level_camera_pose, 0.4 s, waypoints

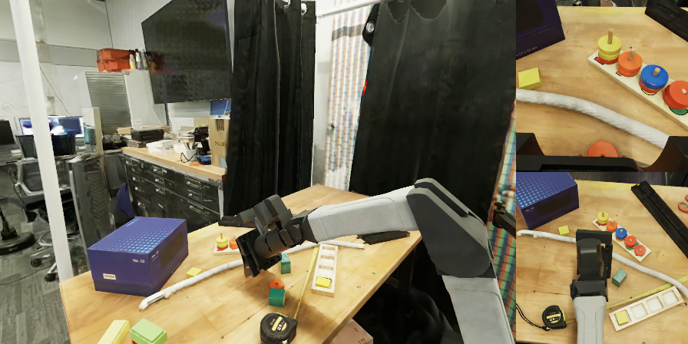R -25 433 596, -53 62 57, 73 0 68, 46. Camera 447, -1 25 97, 100 4 0
R494608399447562557573500568046

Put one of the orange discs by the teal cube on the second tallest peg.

R493608399447562558574500567046
